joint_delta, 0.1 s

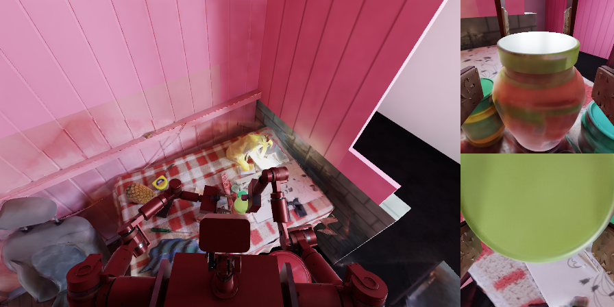R joints 161 -106 -93 -63 7 120 -69, 449 -96 147, 1 21 -98, 100 -3 0, 72. L joints 24 85 -26 -45 -136 58 98, 457 6 136, -8 -98 -16, -100 9 -1, 74. Camera -80 -17 1224, 63 2 -78, 3 -100 0

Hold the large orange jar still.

R499507487502517496510494 L505522490529493507522501
